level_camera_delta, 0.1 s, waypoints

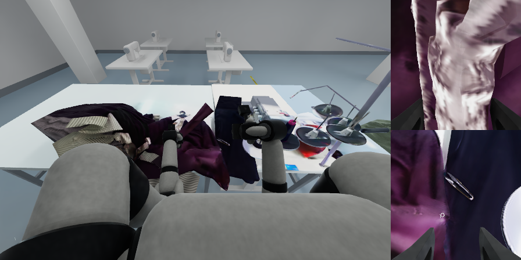R 201 430 425, -6 71 70, 100 1 7, 37. L -144 625 500, -13 85 51, 99 6 15, 54. Base. Camera 706, 0 70 71, 100 0 0

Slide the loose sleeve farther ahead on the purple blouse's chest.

R500500500500500500501 L498508500500500500459 B499500500
